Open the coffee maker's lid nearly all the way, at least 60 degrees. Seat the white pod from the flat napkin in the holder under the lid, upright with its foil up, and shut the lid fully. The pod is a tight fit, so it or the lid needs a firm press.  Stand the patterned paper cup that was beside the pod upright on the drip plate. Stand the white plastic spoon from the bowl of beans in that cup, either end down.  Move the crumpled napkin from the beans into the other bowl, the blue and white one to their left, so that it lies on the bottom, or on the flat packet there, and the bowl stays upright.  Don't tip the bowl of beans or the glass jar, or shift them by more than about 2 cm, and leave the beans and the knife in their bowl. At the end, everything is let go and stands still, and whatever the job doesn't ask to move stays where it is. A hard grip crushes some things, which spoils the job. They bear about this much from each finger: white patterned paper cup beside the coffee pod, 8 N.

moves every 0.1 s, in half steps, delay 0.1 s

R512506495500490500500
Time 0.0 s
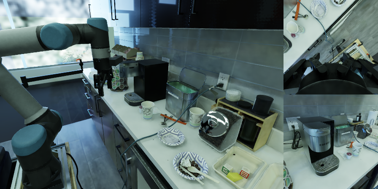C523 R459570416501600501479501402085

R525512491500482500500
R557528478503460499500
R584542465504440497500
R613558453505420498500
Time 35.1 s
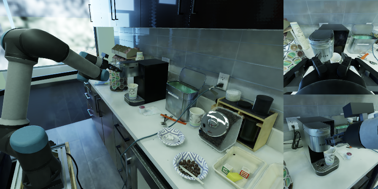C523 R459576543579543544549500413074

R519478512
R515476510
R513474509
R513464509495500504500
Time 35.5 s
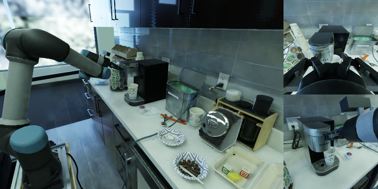C523 R461573545578544544549500413074

R513454509495500509500
R520440510494500512500
R523428512493500514500
R532416517491500518500
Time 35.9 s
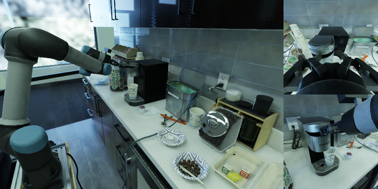C523 R463569546577547543549500413074

R539408520490500520500
R549408528490500520500
R556408531489500521500
R561418534490500520500
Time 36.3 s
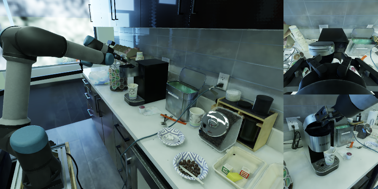C523 R467558548573554541549500413074

R563428535488500519500
R559448533490500515500
R554462530491500513500
R539480525494500511500
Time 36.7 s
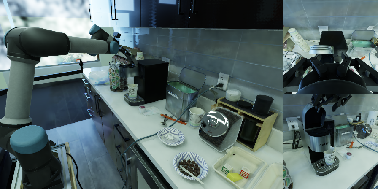C523 R475548552569561539549500413074

R525492517496500507500
R514500512
R508506506
R504508505
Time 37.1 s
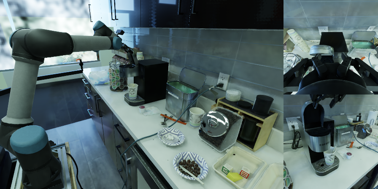C523 R478545554567564538549500413074

R503510504
R501510503
R501510503
R499506502
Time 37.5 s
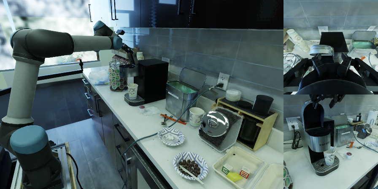C523 R479546554567564538549500413074

hold
hold
hold
hold
